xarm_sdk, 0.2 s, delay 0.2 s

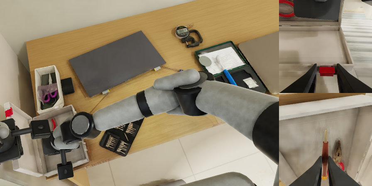R 313 268 48, 18 25 -95, -4 97 25, 9. L 274 353 194, -1 11 -99, -99 -12 -1, 30. Camera 27 74 851, 45 -12 -88, -25 -97 0
right.set_servo_cartesian([313.1, 268.2, 48.0, 165.2, 10.7, 179.5])
right.set_gripper_position(84)
left.set_servo_cartesian([274.3, 352.9, 193.6, -179.7, 6.1, -83.2])
left.set_gripper_position(279)

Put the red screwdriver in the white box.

right.set_servo_cartesian([312.0, 275.4, 28.0, 164.1, 11.4, 180.8])
right.set_gripper_position(0)
left.set_servo_cartesian([274.3, 352.9, 193.6, -179.8, 6.1, -83.2])
left.set_gripper_position(231)
